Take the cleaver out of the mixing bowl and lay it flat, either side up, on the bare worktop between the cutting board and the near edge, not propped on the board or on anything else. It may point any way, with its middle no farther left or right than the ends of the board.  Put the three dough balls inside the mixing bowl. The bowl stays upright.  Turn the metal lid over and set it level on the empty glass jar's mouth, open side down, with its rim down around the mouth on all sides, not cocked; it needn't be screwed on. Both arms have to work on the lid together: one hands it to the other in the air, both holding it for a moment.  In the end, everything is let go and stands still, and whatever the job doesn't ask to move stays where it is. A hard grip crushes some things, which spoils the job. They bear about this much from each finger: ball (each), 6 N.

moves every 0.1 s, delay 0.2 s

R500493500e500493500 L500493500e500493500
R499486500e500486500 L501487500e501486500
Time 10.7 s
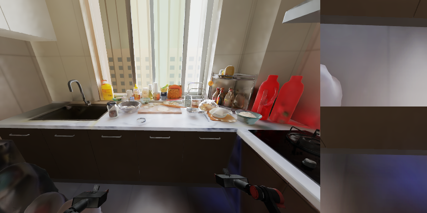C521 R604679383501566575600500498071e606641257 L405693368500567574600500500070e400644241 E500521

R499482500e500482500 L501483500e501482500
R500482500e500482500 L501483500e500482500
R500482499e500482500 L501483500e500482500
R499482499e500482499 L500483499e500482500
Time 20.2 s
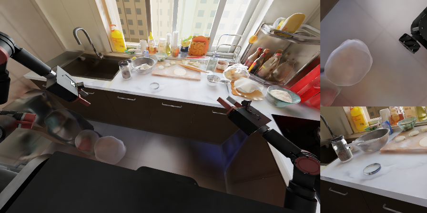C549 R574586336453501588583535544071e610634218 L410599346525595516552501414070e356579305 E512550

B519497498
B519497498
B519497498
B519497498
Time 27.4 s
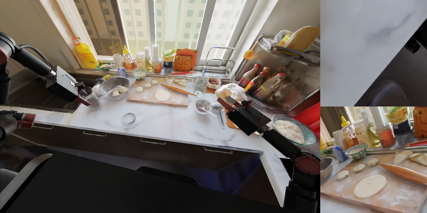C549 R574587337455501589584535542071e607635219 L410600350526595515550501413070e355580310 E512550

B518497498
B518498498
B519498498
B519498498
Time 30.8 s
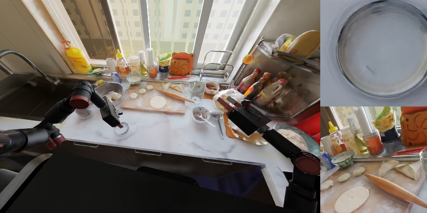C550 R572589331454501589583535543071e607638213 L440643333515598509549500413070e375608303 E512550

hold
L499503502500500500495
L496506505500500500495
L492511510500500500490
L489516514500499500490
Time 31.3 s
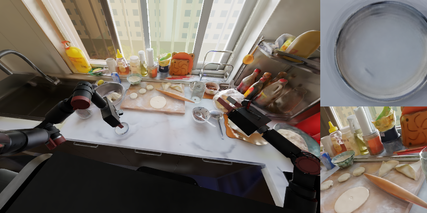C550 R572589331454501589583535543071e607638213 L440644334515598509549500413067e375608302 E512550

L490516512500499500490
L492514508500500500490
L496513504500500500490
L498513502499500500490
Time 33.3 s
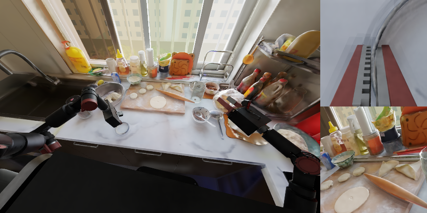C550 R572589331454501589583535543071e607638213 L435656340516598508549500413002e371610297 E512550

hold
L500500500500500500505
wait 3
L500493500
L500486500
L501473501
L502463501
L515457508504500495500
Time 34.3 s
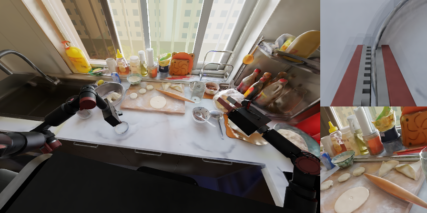C550 R572589331454501589583535543071e607638213 L435652340515599508549500413002e371609299 E512550

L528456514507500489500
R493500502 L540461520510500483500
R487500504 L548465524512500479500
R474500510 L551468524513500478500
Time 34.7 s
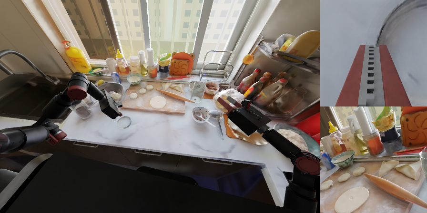C550 R571589331454501589583535543071e606638214 L443635344526595515550500413000e375606305 E512550

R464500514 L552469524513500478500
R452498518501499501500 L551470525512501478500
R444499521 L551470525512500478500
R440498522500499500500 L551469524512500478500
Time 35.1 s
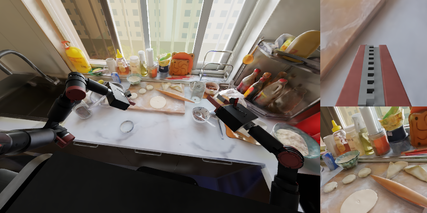C550 R559589336453500589583534544071e597638219 L465621354555577531549501413000e382612303 E512550

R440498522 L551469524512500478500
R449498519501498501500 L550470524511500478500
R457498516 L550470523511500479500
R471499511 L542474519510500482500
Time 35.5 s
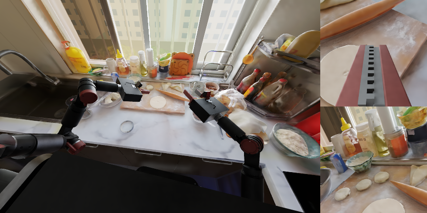C550 R534590345452500588582535545071e580636226 L487607365576549543549501413000e393620298 E512550

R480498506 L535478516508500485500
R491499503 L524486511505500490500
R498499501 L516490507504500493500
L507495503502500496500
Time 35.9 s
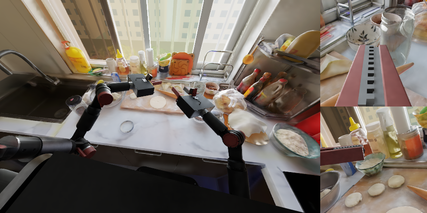C550 R524590350451499587581536546071e573634229 L503597373585522548549500413000e405625294 E512550

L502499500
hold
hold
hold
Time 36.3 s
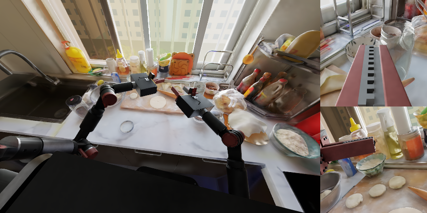C550 R523589350451499587581536546071e572634230 L506596374586517548549500413000e407626294 E512550

L496503498499500503514
L492507495498500505506
L483513490495500508500
L477519486493500512500
L469526480491500517516
L462531476490500519516
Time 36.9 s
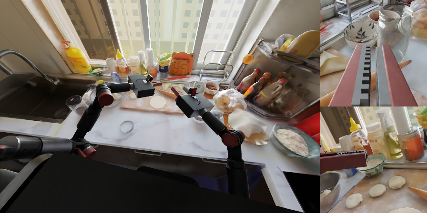C550 R523589350451499587581536546071e572634230 L501600371584528547549499413003e404625295 E512550

L459533475489500521519
L458534474488500522511
L457533474488500522515
L457534474488500522511
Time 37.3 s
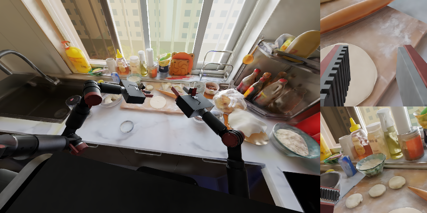C550 R523589350451499587581536546071e572634230 L485614361571558540549500413027e394620299 E512550

L458534474489500521515
L458533474489500521511
L458532474488500521515
L459531475488500521510
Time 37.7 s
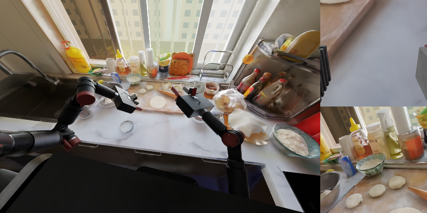C550 R523589350451499587581536546071e572634230 L467629349548583527549500413048e387614303 E512550

L466527479490500518510
L472521483492500514506
L481514488495500509506
L488509492497500506500
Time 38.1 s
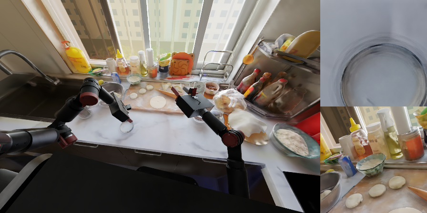C550 R523589350451499587581536546071e572634230 L452641339523596513549500413065e385611305 E512550

L494504496498500503500
L498501499
hold
hold
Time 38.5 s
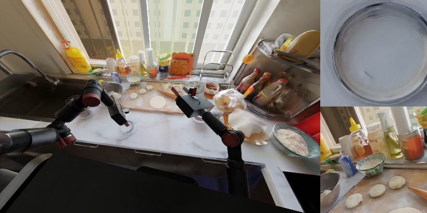C550 R523589350451499587581536546071e572634230 L448644337516598509549500413069e384611306 E512550

hold
L498502503500500500495
L496505505500500500495
L492510509500500500490
L488514513500500500490
L489515511500500500490
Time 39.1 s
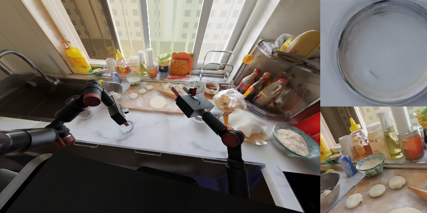C550 R523589350451499587581536546071e572634230 L446646338515598508549500413064e383611305 E512550

L492514508500500500490
L495512504500500500490
L498512502500500500490
L499511501500500500490
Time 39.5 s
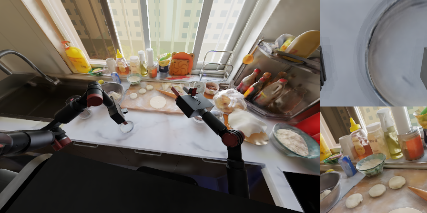C550 R523589350451499587581536546071e572634230 L442652342516598508549500413050e379611302 E512550

L500509500500499500490
L500505500500500500490
L500501500500500500490
L500499500500500500490
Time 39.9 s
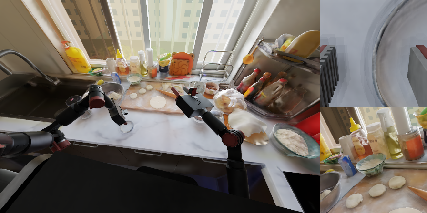C550 R523589350451499587581536546071e572634230 L442656343516598509549500413036e379613300 E512550

L500500500500500500490
L500500500500500500490
L500500500500500500490
L500500500500500500490
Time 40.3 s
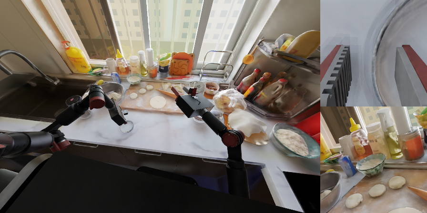C550 R523589350451499587581536546071e572634230 L442656343516598509549500413022e379613300 E512550

L500499500500500500492
L500499500500500500494
L500500500500500500495
L500500500500500500495
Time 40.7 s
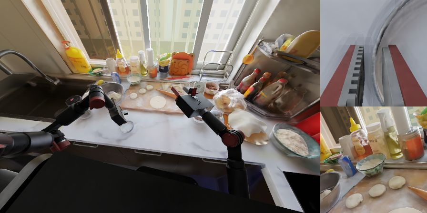C550 R523589350451499587581536546071e572634230 L442656343516598509549500413008e379613300 E512550

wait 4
L500500500500500500505
hold
hold
hold
L500496500
L500492500
L500487500
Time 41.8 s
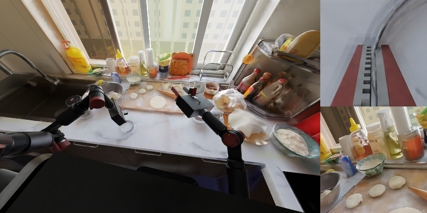C550 R523589350451499587581536546071e572634230 L442656343516598509549500413002e379613301 E512550

L500483500
L500485500
L500489500
L500495500
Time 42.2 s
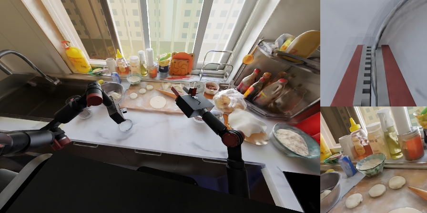C550 R523589350451499587581536546071e572634230 L441651343515599508549500413002e379611302 E512550

hold
hold
hold
L500493500
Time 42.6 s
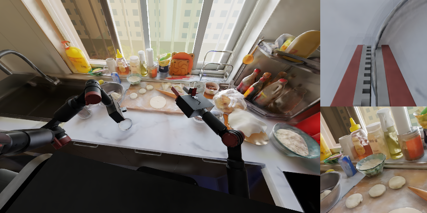C550 R523589350451499587581536546071e572634230 L441649343515598509549500413002e380610304 E512550

L500486500
L507475504
L513467507
L526465513507500489500
L537467518513500479500
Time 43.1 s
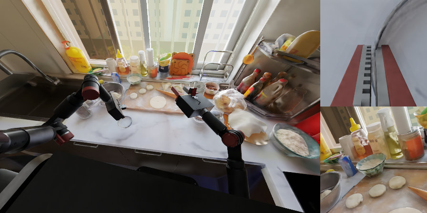C550 R523589350451499587581536546071e572634230 L443641344515598509549500413002e382608307 E512550

L544469521513500476500
L548468524513500476500
L551467525514500476500
L551467524513500476500
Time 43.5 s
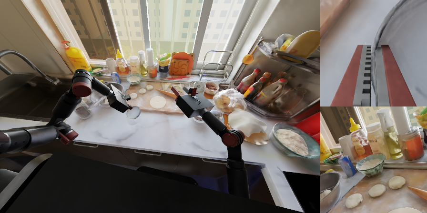C550 R523589350451499587581536546071e572634230 L460627352542587524549500413002e385610306 E512550

L551466524513500476500
L550466524513500476500
L549467524513500477500
L549467524513499477500
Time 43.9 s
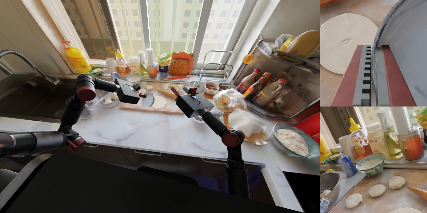C550 R523589350451499587581536546071e572634230 L482612362570560539549500413002e393618301 E512550

L543472520511499480500
L535477516509500483500
L524483511506500488500
L516489506503500493500
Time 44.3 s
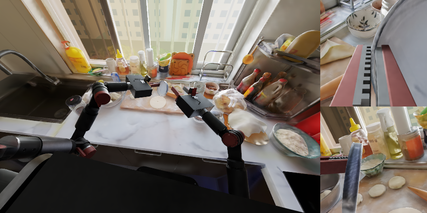C550 R523589350451499587581536546071e572634230 L501599372583528548549501413002e405625294 E512550

L507495503502500497500
L501499501
hold
hold
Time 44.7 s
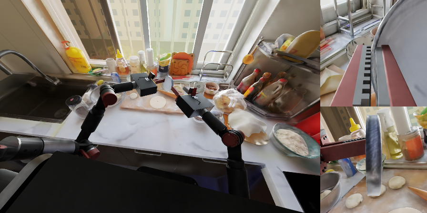C550 R523589350451499587581536546071e572634230 L506596374586518549549501413002e410627293 E512550

hold
R498502502500500500495
R496504503500500499495
R492508505500500499490
R490512508500500500490
R490511508500500500490
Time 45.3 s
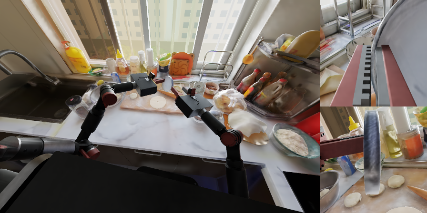C550 R522591351451500587582535546065e572634230 L506596374586517549549501413002e410627293 E512550

R490509508500500500490
R493505506500500500490
R495503505500500500490
R496501505500500500490
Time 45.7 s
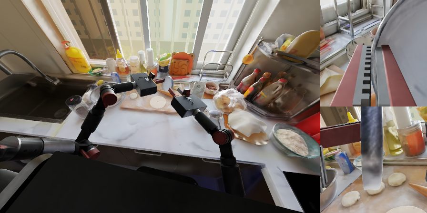C550 R518596354452500587582535545051e572634231 L506596374586517549549501413002e410627293 E512550

R497500505500500500490
R497499505500500500490
R498499505500500500490
R499499502500500500490
